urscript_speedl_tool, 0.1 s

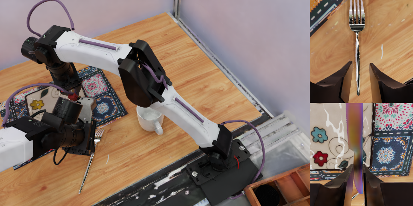R -298 618 472, -17 93 32, 90 1 45, 15. L -227 653 286, 14 89 43, 98 -7 -19, 28. Camera 721, -3 83 56, 100 4 0

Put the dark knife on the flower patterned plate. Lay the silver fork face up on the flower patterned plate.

speedl(in_tool([-0.016, 0.003, 0.041, 0.00, 0.00, 0.00]), a=5) # right
rq_move(255) # right
speedl(in_tool([-0.002, -0.005, 0.005, 0.03, 0.01, 0.01]), a=5) # left
rq_move(171) # left
